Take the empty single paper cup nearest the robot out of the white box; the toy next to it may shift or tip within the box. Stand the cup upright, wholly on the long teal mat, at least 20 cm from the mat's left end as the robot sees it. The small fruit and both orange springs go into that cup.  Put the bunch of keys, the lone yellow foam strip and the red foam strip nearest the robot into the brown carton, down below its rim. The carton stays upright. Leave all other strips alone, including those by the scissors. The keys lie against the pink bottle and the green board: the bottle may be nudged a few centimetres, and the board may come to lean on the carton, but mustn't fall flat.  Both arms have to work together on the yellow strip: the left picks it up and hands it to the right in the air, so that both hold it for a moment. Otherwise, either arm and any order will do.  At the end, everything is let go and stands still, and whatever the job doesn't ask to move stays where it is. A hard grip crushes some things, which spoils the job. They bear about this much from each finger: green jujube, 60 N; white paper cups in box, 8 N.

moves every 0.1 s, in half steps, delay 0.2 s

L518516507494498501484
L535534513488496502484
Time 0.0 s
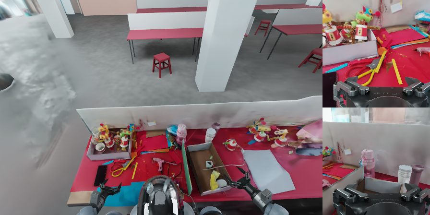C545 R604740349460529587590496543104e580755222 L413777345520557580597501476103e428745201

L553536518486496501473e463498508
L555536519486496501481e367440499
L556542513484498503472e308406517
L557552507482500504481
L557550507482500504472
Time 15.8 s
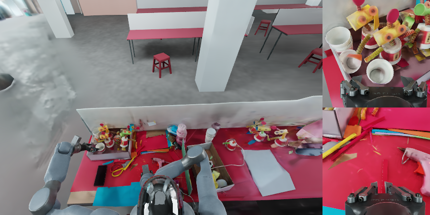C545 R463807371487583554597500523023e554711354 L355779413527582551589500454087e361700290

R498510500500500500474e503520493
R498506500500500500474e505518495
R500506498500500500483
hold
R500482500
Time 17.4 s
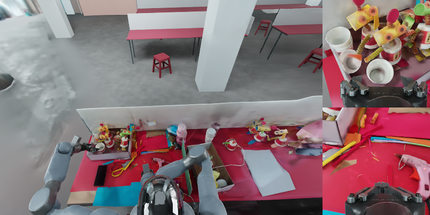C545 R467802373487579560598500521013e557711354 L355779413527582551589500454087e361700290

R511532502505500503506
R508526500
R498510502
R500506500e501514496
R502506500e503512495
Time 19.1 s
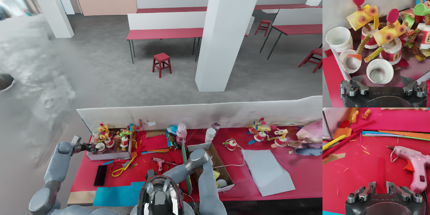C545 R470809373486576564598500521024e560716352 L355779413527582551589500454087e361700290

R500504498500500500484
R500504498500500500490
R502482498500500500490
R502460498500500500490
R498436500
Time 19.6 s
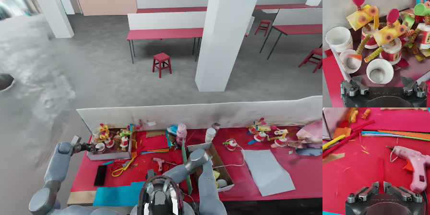C545 R471809372487576563598500521011e560715353 L355779413527582551589500454087e361700290

R495426505
R496452503e511486502
R496478503e508500498
R498496502
R499494504
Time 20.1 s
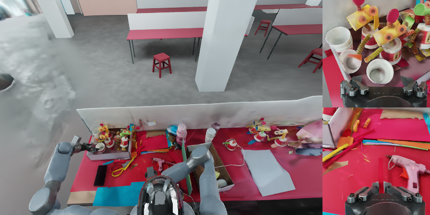C545 R471799372487576563598499521011e561711354 L355779413527582551589500454087e361700290

R499494504
R499494504
R498494502
R498496502
hold
hold
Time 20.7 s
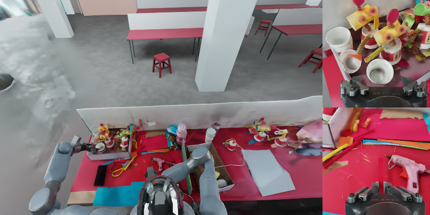C545 R471798372487576564598500521011e566709353 L355779413527582551589500454087e361700290

hold
R523478501500492500490
R547456500500482500490
R574434501500474500490
R585424495498468498490
R595414497500466500490
R598412498500466500490
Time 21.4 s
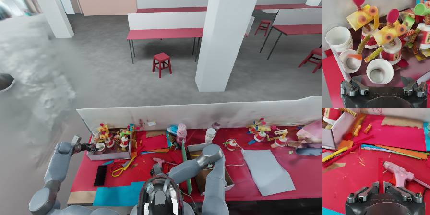C545 R483786374476576560593499537011e584699346 L355779413527582551589500454087e361700290

R605420503500466500490
R607424513500464500490e657450333
R615440523500466500490e633480321
R617446535500468502490
R624462548500468500490
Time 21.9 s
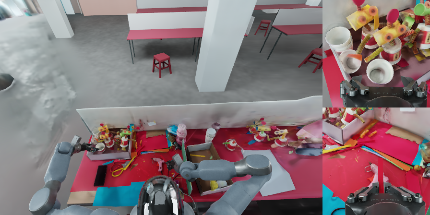C545 R511765375455576547572500569011e622681315 L355779413527582551589500454087e361700290

R630474557500468498490
R632488565500470498490
R633496571500472500490
R634502574500472500490
R633504573500472498490
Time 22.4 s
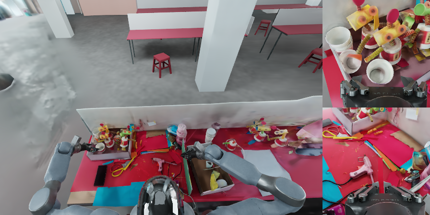C545 R537760386443576532548499588011e632681295 L355779413527582551589500454087e361700290

R631504573500472498490
R631506573500472498490e477506566
R624536566500474498490e471522577
R613560562500478500490
R578602539498488498490
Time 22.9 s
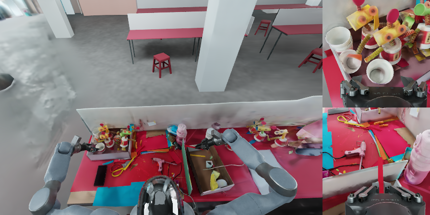C545 R565762401436575514520498598011e628681305 L355779413527582551589500454087e361700290

R548624525498496498490
R521638502
R512636500e479572529
R507618496e482570520
R504600497
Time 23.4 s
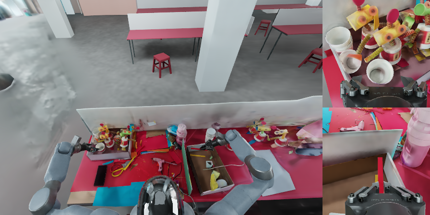C545 R576790407436576509512499599011e620691320 L355779413527582551589500454087e361700290

R504572501
R504556499
R504528501500502500519
R502512500500502500519
R500500502500502500515
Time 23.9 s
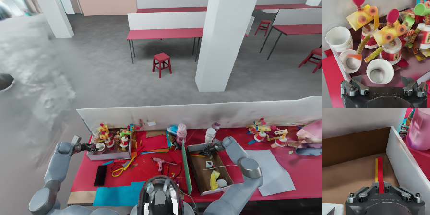C545 R576807406436576509513500599018e616702324 L355779413527582551589500454087e361700290

R500500500500500500505
hold
hold
R500468500
R500436500
R500400500
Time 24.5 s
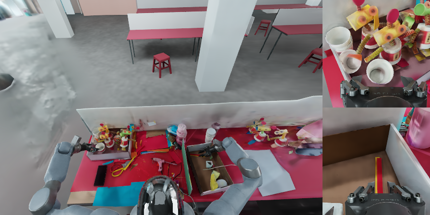C545 R576806406436576509514500599028e617700323 L355779413527582551589500454087e361700290

R496384499
R494372499
R492370500e526470460
R472378504502496489507e518470470
R451384508504492479507
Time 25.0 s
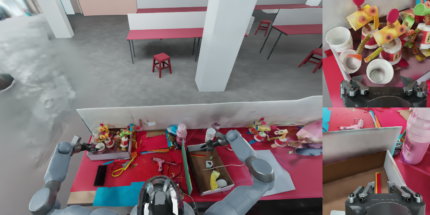C545 R577778406436577509514500599028e622689318 L355779413527582551589500454087e361700290

R407418507506482462520
R389454509506480448516
R372484504505476444526
R377492507505476444518
R385500507504478442526
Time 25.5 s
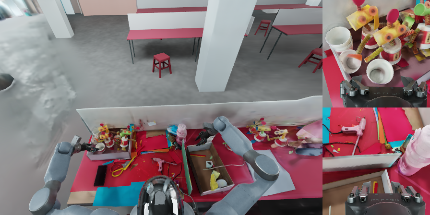C545 R555761410472596507500493600057e612676326 L355779413527582551589500454087e361700290

R385502507504480442518e368448601
R395524514505480444524e343460598
R400548521503482446516
R445584530502490461514
R479608537501494477507
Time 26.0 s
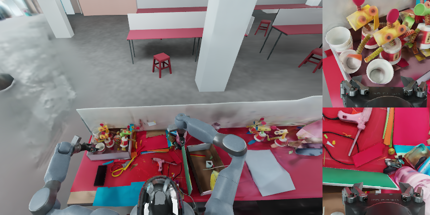C545 R530765413516598509481494598088e587670346 L355779413527582551589500454087e361700290

R516620538500500490500
R515612532
R517590525
R514572520
R506536511
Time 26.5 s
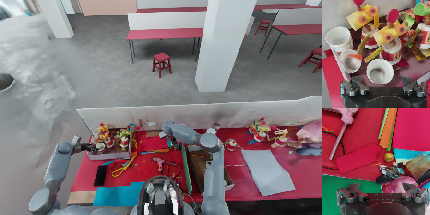C545 R529791420525596510478495597095e568680355 L355779413527582551589500454087e361700290

R505512503
hold
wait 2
R502522518
R503544534
R506560540
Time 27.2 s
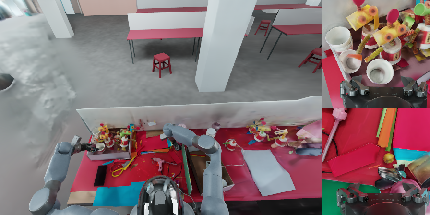C545 R529797423525596511477495597095e565687356 L355779413527582551589500454087e361700290

R510562541
R512548526
R515536511
R509518504502502500464
R504510501500500500464e505516497
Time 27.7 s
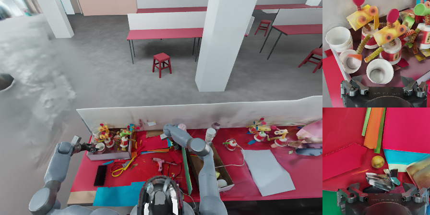C545 R530809430525596510478495597095e558696357 L355779413527582551589500454087e361700290

R502504500500500500473e506514499
R499504496498502500476
R494488493500502500476
R490470492500500500476
R478452484
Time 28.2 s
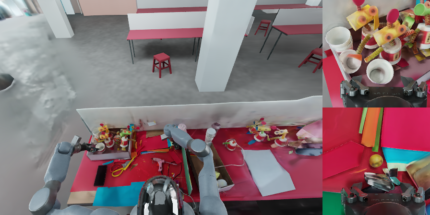C545 R530810430525596511479495598084e559697356 L355779413527582551589500454087e361700290

R473444479
R465448468
R462450465
R475470477
R488488492
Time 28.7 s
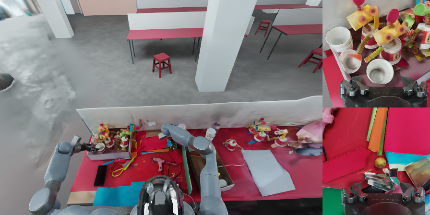C545 R525798425526596511479495598084e561690357 L355779413527582551589500454087e361700290

hold
hold
R498468490
R498436482
R495396476
R494380469
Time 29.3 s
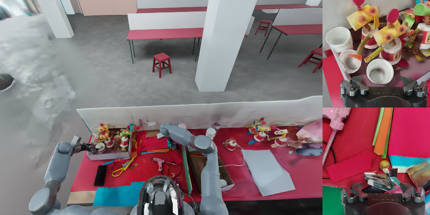C545 R524791422526596511478495598084e565683355 L355779413527582551589500454087e361700290

R516380460501496504490
R543390452499496506490
R585428446497496507490e603428446
R603462446498492509490e611444434
R624488446498492509490
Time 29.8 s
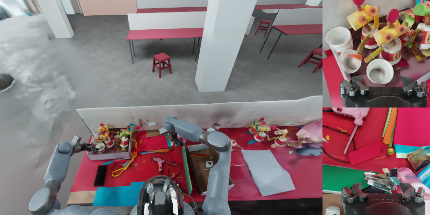C545 R532764412521597510477495597084e581667347 L355779413527582551589500454087e361700290

R624496446498492509490
R618514449498492509490
R613530452498494509490
R583574465497496507490
R552606477499496504490
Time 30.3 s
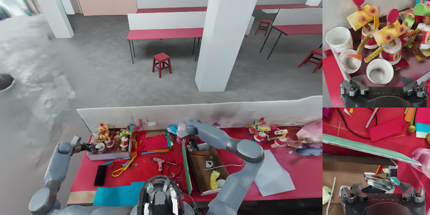C545 R563766400513599509472495596084e606664332 L355779413527582551589500454087e361700290

R523630483
R510634490
R499618496
R504602497e494566520
R504574501e498556511
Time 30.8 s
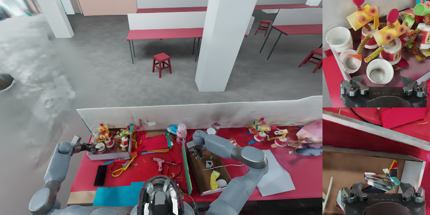C545 R569795397511599509470495595084e612676329 L355779413527582551589500454087e361700290

R500556500
R499526506502500500514
R499508506502500500511
R499498506502500500509
R499498504
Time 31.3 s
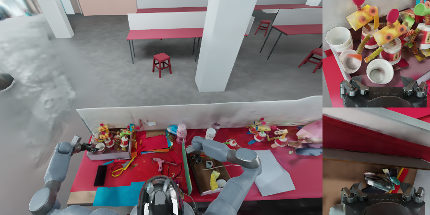C545 R570807396511599509470495595092e611684332 L355779413527582551589500454087e361700290

R499498504
R499498504
hold
hold
hold
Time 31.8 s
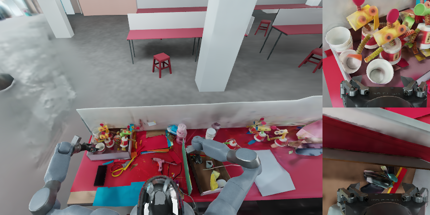C545 R570806397512599509470495595094e611682331 L355779414527582551589500454087e362701292

hold
R500470500 L507520513
R500440500 L513540526
R498408502 L519554531498500500495
R498392500 L512558530498498502495
R498382502e522466469 L505548524500498502495
R496380501e520470469 L505538515500500500495
R505382497 L499520506500500500495
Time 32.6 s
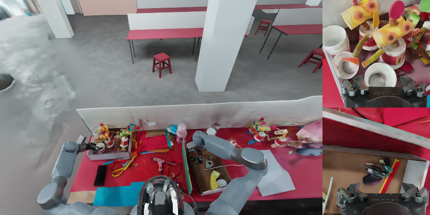C545 R571785397512599509470495595094e614676326 L360790421527582551589500454083e364705297

R519384492 L496508503498498500495
R542406485 L496502499498498500495
R555428478 L500502500500500500495
R552458475 L500502500500500500495
R543474479e519480461 L500502500500500500495
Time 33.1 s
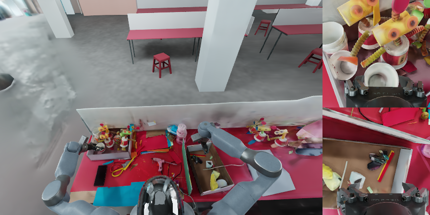C545 R578760394511599510470494595094e620669317 L360792422527582551589500454075e365707300

R521490485e504476481
R507494494
R499500496 L497488495
L494472491
Re492474500 L493458487
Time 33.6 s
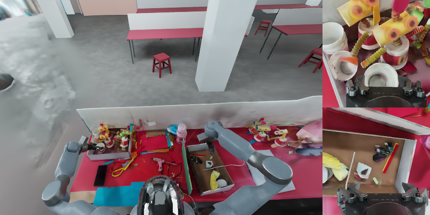C545 R583756392512599510471494595094e622665311 L360792422527582551589500454072e365706299

Re490468500 L493452487
L498468492
L502486500
hold
hold
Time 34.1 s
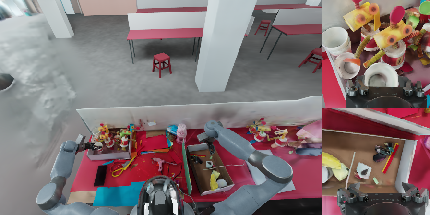C545 R583757392512599510470494595094e622662311 L358785419526582551589500454072e363703296

hold
hold
hold
hold
hold
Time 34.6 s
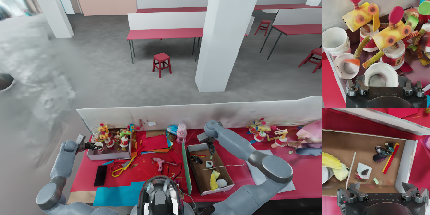C545 R583757392512599509470494595094e621662311 L358785419527582551589500454072e363703295

hold
L494466491
L488432480
L509406463502514500500
L540404449502530500500
L581440438502550500500
L605476433502562500500
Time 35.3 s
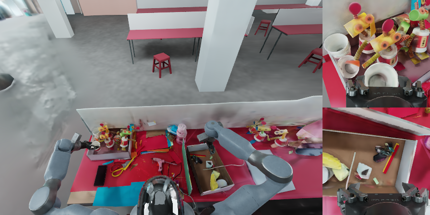C545 R583757392511599509470494595094e621662311 L360769411532582548584499446072e361699290

L618504427498562500500
L617502425500560500500
L614506421500554500500
L612512420500546500500
L613520413500538500500
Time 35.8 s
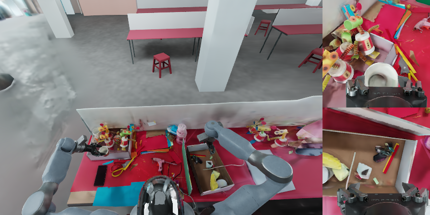C545 R583757392511599509470494595094e621662311 L387766393551582526546500411072e359696284

L612524409500532500500
L610526408500528500500e496502460
L612526408498528500500e497502466
L612526408498526500500
L612524409500526500500
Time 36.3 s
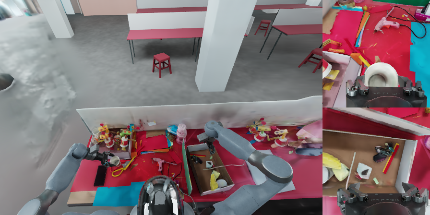C545 R583757392511599509470494595094e621662311 L413772371556582511520500402072e358695276

L609528406500526498500
L611528406500526498500
L609526406498524500500
L609524406498524500500
L606526411500526498500
